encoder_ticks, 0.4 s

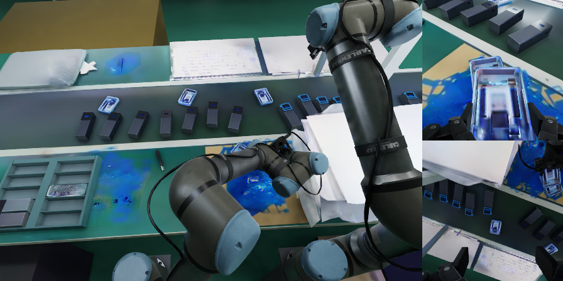R joints -80 -90 -65 -95 85 167, 559 -348 552, 32 -2 -95, -35 93 -14, 88. L joints -142 -123 -93 -55 133 -90, 441 -187 108, 56 43 -71, 61 -79 -1, 74. Camera -102 40 1047, 57 -1 -82, -5 -100 -2
1138,1022,1311,965,3016,3952,88,435,645,990,1426,3565,1022,74

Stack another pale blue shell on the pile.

1138,1022,1311,965,3016,3952,87,505,613,1017,1368,3561,930,34
